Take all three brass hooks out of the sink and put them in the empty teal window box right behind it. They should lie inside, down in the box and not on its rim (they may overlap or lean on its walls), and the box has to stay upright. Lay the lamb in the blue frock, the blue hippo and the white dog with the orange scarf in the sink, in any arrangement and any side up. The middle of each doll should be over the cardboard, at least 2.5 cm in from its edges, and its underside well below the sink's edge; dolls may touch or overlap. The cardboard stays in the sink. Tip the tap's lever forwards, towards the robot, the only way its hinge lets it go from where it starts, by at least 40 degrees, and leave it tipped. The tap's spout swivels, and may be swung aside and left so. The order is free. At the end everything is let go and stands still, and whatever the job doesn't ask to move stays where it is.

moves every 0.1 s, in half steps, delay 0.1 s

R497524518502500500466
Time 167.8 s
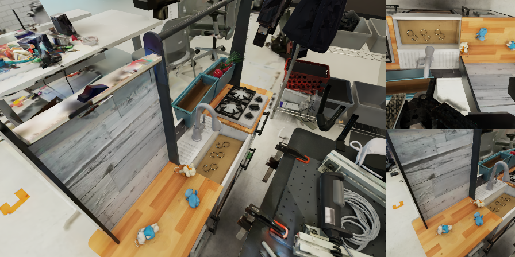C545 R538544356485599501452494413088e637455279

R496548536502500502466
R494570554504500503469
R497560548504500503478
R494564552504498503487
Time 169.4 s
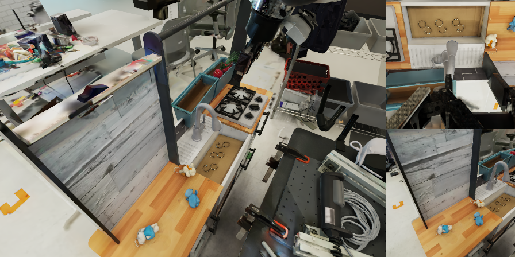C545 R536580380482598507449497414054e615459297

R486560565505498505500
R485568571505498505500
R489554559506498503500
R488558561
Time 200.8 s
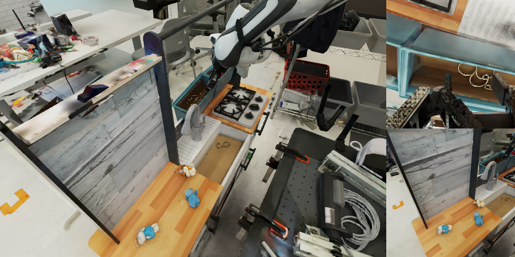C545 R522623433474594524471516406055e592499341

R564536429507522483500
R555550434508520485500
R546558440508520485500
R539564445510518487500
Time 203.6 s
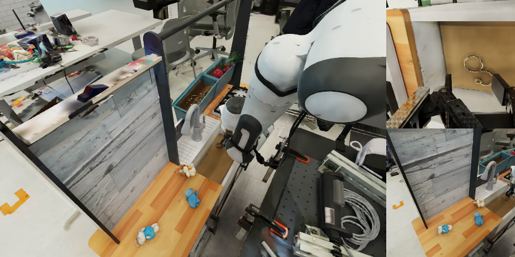C545 R545679407510591541448540424055e560532320

R485530504
R485528504
R486526502
R486526500
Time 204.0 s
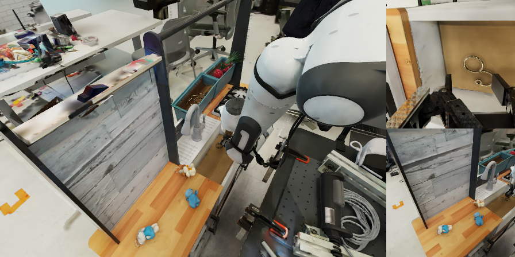C545 R544679408510591541448540424055e560534320

R488524500
R492520499
R494512499
R498502502
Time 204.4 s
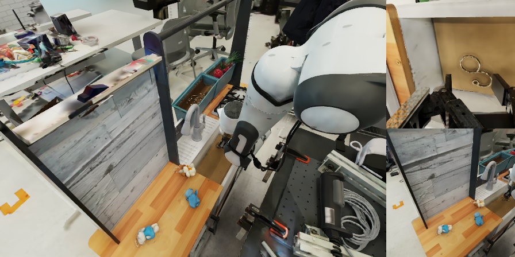C545 R543683408509590542448540425055e560537319

hold
R502494500
R502494500
R504494499
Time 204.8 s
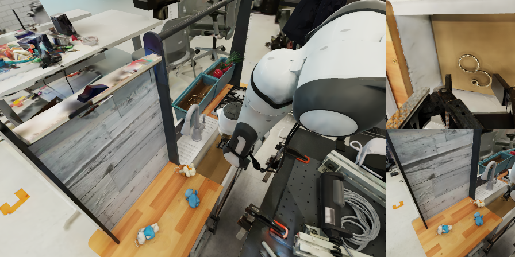C545 R542683408509590542449540424055e560538319

R504494499
R504496499
R502496498
R503496496
R503496496
R501496496
R501496494
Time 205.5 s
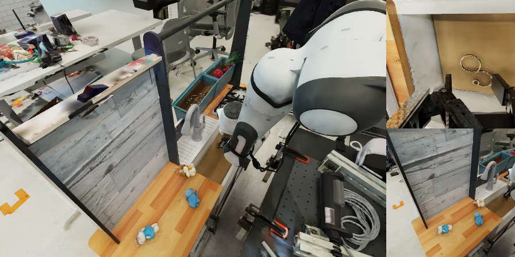C545 R543683409509590542449540424055e560537320

R501498494
R501500494
R501502494
R501502496
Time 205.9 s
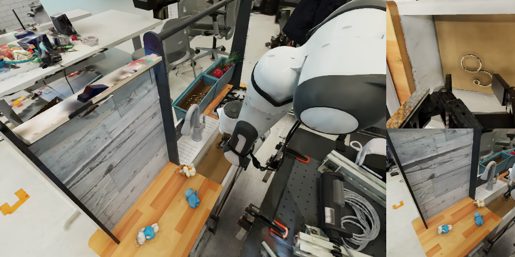C545 R543682408509591541449540424055e560537320

hold
hold
hold
hold
R501518508500500500460
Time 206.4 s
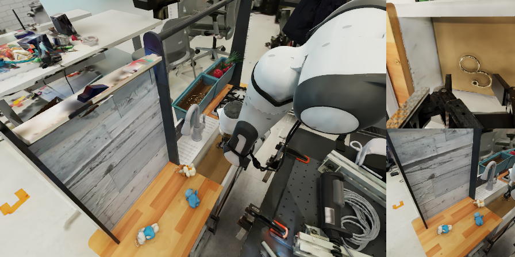C545 R543682408509591541449540424055e560537320

R500534516500500500460
R501544522500500500460
R498552528502498500460
R498556528502498500467
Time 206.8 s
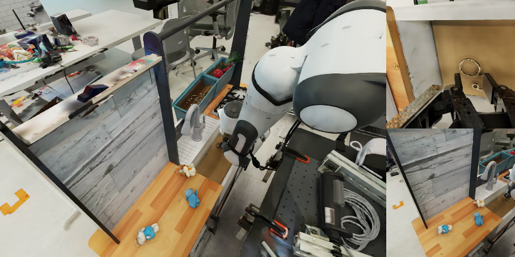C545 R544685409510591540448539424024e561539321

R496556526504498501477
R494556525504498501486
R492554525504498501495
R493544521
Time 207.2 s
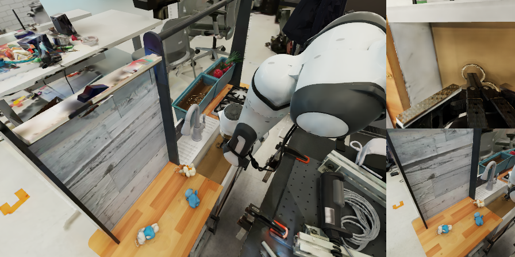C545 R545690411510591540448539424001e562543323

R491534517
R488526500
R482522485
R478518474
